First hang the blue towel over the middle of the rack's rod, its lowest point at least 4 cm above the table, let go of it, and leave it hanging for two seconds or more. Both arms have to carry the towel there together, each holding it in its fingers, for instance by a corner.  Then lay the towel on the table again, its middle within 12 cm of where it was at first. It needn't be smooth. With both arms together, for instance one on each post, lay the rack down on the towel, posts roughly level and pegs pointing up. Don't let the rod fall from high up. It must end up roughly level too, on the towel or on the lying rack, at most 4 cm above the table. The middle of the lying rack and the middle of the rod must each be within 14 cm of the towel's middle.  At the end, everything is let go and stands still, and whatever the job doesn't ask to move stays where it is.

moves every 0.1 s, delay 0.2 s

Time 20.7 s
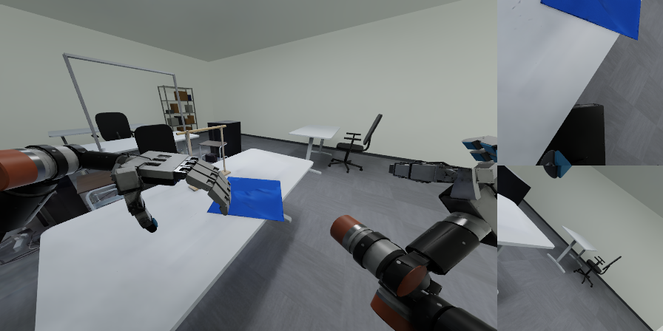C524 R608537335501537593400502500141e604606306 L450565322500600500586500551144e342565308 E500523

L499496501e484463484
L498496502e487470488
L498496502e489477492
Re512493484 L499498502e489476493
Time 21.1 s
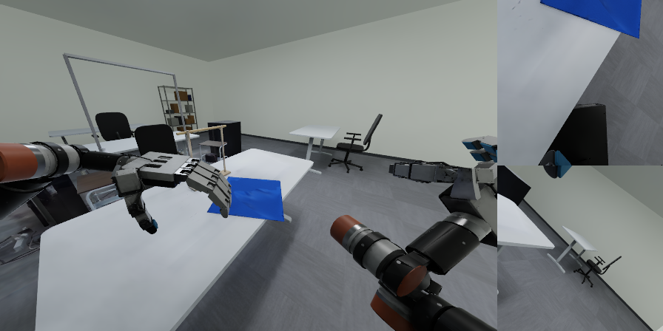C524 R608537335501537593400502500141e605606305 L450565322499600501587501550144e338555305 E500523

Re514489482 L499497502e491475495
Re514490480 Le492479496
R500503500e515491478 L500503499e493484497
R500505500e517492476 L500505499e494488498
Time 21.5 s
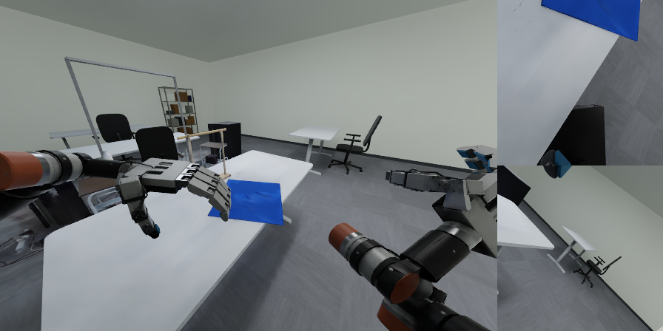C524 R616545333502536593400502501141e614613300 L457573323500600501587500550144e343559306 E500523

R500507499e517492475 L500507499e495490498
R500508499e518491473 L500508499e495492498
R500508499e517490473 L500509499e496493497
R500509499e517489473 L500509499e496494497
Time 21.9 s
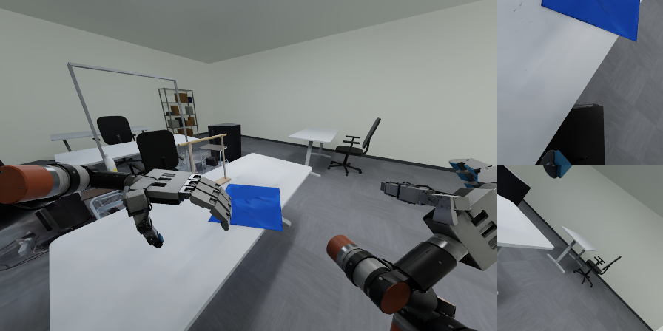C524 R611553332501537593400502500141e614617295 L453580320500600500586500551144e337562300 E500523

R500509499e517487472 L500509499e497494497
R500509499e516486473 L500509499e498494496
R500509499e516484473 L500509499e498495496
R500509498e515483473 L500509499e498495495
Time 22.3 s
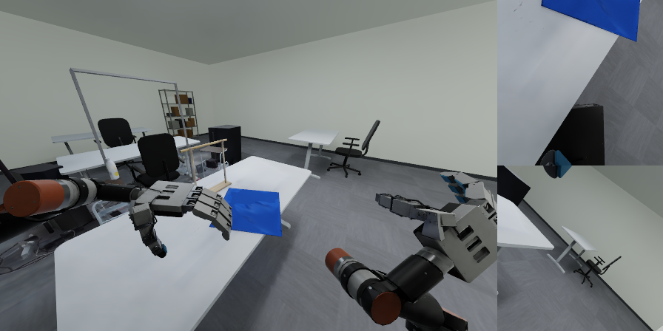C524 R612563334501537593400502500141e618623291 L454590321500600500586500551144e337569301 E500523

R500510498e514482473 L500509499e499495495
R500510499e513481474 L500509499e499495494
R501509499e512481475 L500509499e500496494
R501509498e510482477 L500509499e500497494
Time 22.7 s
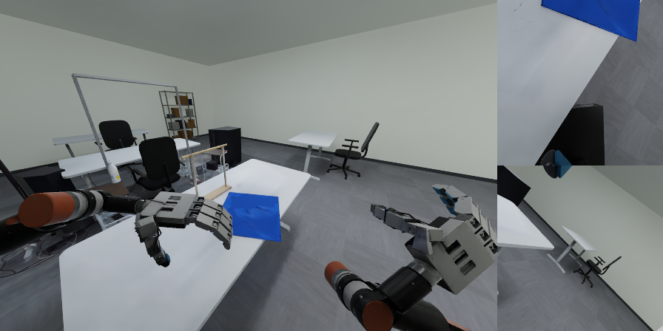C524 R614575333502537593400502501141e623629284 L455603322500600500586500550144e338578303 E500523

R500510498e509484480 L500510499e500498494
R500509498 L500510499e501499495
R501509498 L500509499
R501511499e504497489 L500511500
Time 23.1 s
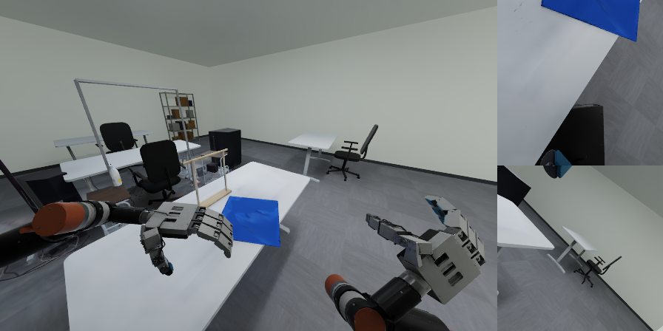C524 R612583331502537593400502501141e624632277 L454611320500600500586500551144e337584299 E500523

R500509500e503497490 L500510500
R500505499 L500505499
R500505499 L500505500
R500504500 L500504500
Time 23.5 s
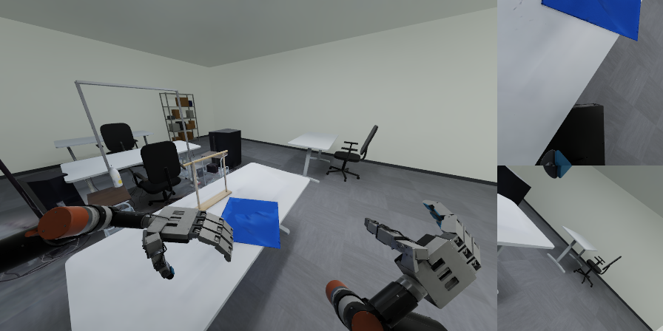C524 R612587333500537593400502499141e626632277 L454614319500600500585500552144e338585295 E500523

R500503500 L500503500
L500502500
hold
hold
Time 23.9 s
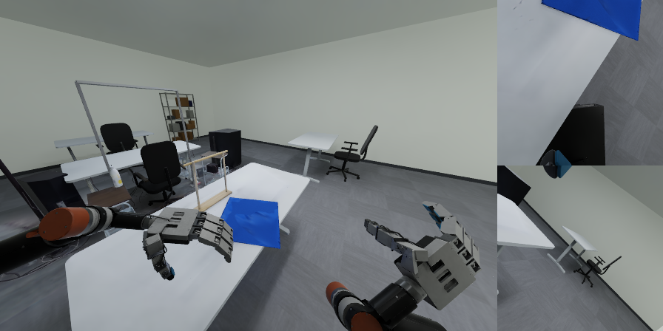C524 R612588332500537593400502499141e626632276 L454615319500600500585500552144e338586295 E500523

hold
R502500500e502500499
R508501500500501499500e506501495
R515503499500503497500e513502490
R523505498500504495500e519503484
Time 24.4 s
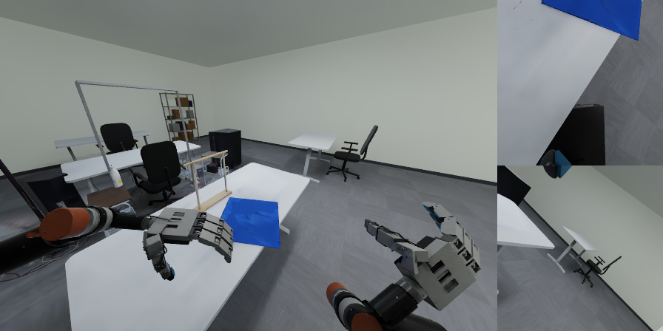C524 R613588332500537593400503499141e627632275 L454615319500600500585500552144e338586295 E500523

R530506497500505493500e526503478
R536506496499506491500e531501474
R540504494499506489500e536498469
R543503491499505486500e540494463
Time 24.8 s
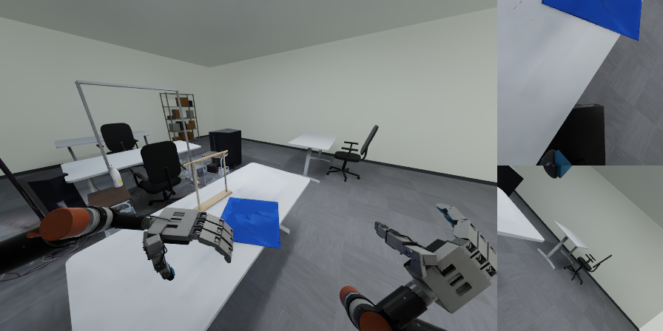C524 R624590332509536593401511505141e636633267 L454615319500600500585500552144e338586295 E500523

R545500490498504484500e544489458
R546497489497503482500e545482455
R545493488497502480500e546474454
R542488488496500477500e545465454
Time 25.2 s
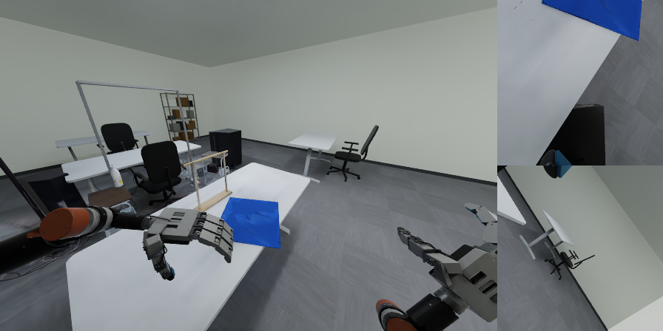C524 R642590329522533592406532511141e653629252 L454615319500600500585500552144e338586295 E500523

R536483490494497476500e544456455
R530480494492495475500e542446459
R522478498490492474500e538438465
R512476503489490473500e533430472
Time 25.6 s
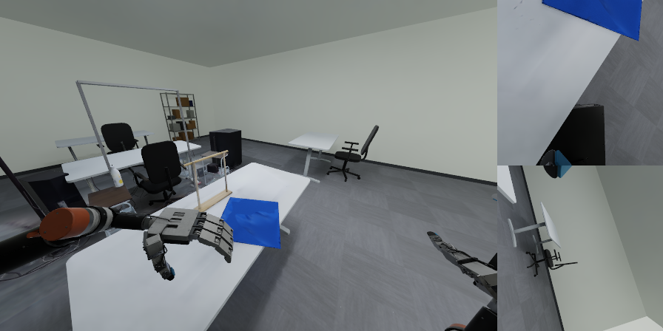C524 R658584325530530591422562505141e672613233 L454615319500600500585500552144e338586295 E500523

R503476508487487473500e527424482
R492479514485485474500e521419492
R482484519483483475500e514418505
R472489523481481476500e507418516
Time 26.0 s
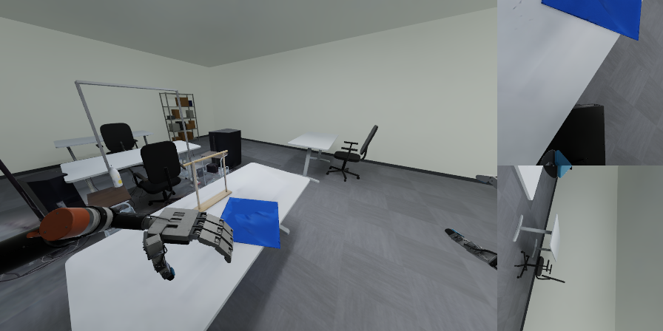C524 R661575327525534590453586480141e685584224 L454615319500600500586500552144e338586295 E500523

R462496525480480477500e500422528
R453504526479479480500e492428539
R447508525480479480500e487435546
R438522524477478483500e481444556
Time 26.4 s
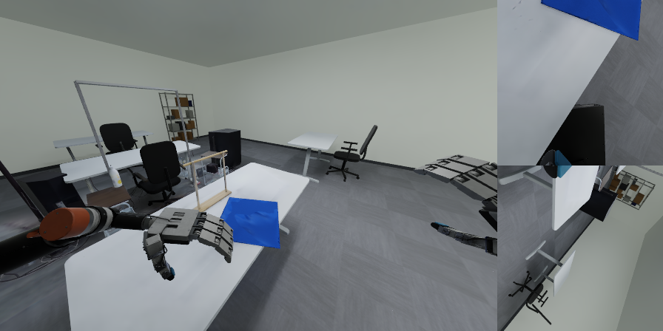C524 R647572337513553584494585447141e687551232 L454615319500600500585500552144e338586295 E500523

R432527519478478485500e475454560
R428531512478479487500e470464562
R425535505478480489500e466474562
R425537498480480490500e464484561
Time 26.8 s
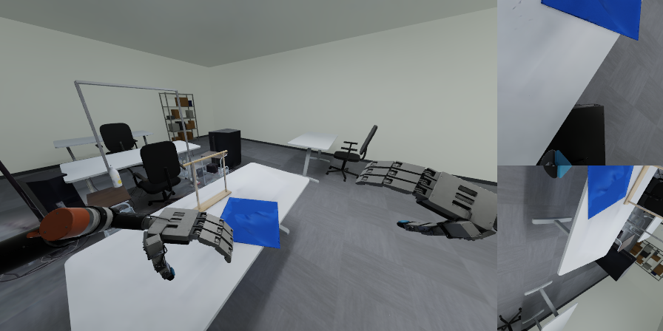C524 R620581345505576565534560428141e678528255 L454615319500600500585500552144e338586295 E500523

R425538491480481492500e462493559
R427537484481482494500e462500555
R430535478482483495500e462506550
R434531474483485496500e464510544
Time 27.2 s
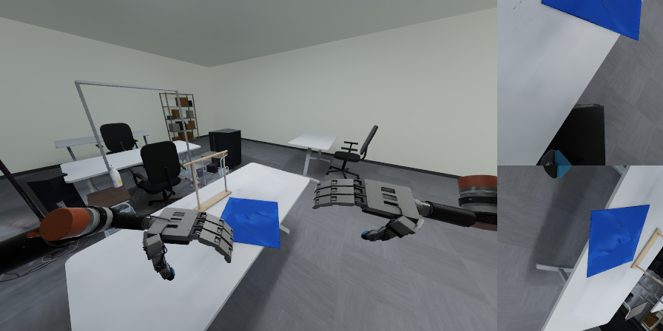C524 R588597343501592539561530427141e663522279 L454615319500600500585500552144e338586295 E500523

R440526472485487498500e466512538
R447522471487488499500e469514532
R454518471488490499500e472514526
R461514474490492499500e477513521
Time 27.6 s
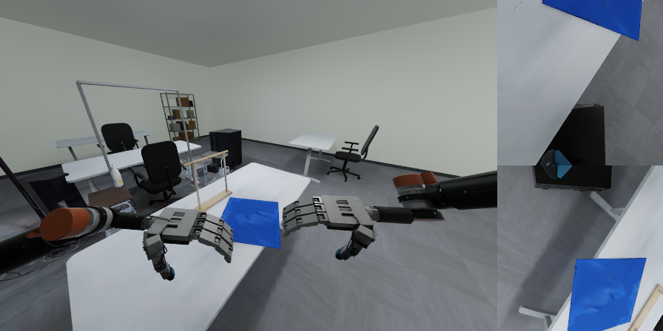C524 R561609331500599515577510437141e648526297 L454615319500600500585500552144e338586295 E500523

R470510479492493500500e482511516
R479506484495495500500e487508511
R488503491497498500500e493504505
R495500496e497502502
